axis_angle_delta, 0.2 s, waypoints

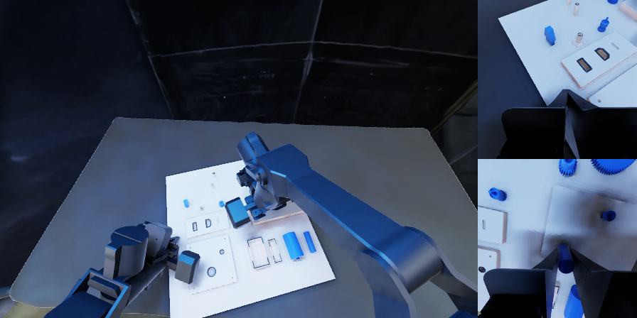R 371 -49 48, 9 5 -99, 47 -88 -1, 12. L 286 172 20, 64 -18 -75, -26 -96 0, 0. Camera 173 -18 561, 57 7 -82, 6 -100 -4

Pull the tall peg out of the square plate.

right position: -0.2 0.2 1.4; rotation: -0.90 -0.41 -0.13 0.8; gripper: 0.0
left position: -0.2 0.0 -0.3; rotation: 0.24 0.97 -0.04 0.3
